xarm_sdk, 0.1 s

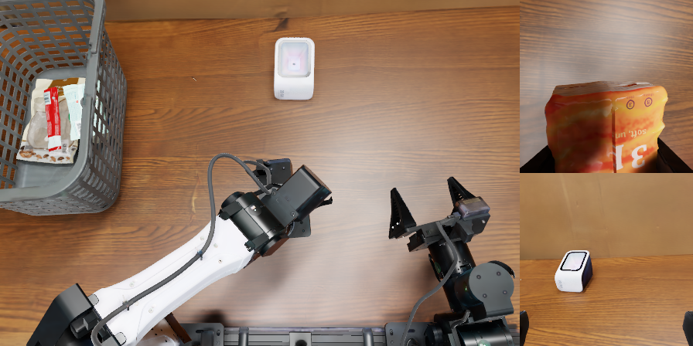R 241 -202 203, 97 22 -3, 22 -96 -16, 101. L 223 30 130, 34 -14 -93, 3 -99 16, 51. Camera 24 34 915, 34 5 -94, 0 -100 -5
right.set_servo_cartesian([240.9, -201.9, 203.1, -102.1, -80.8, -65.1])
right.set_gripper_position(845)
left.set_servo_cartesian([222.8, 30.2, 130.4, 170.5, -19.6, 5.0])
left.set_gripper_position(423)

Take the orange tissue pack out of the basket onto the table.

right.set_servo_cartesian([240.9, -201.9, 203.1, -101.7, -80.9, -65.5])
left.set_servo_cartesian([214.4, 18.0, 98.5, 172.4, -18.2, 5.9])
left.set_gripper_position(364)
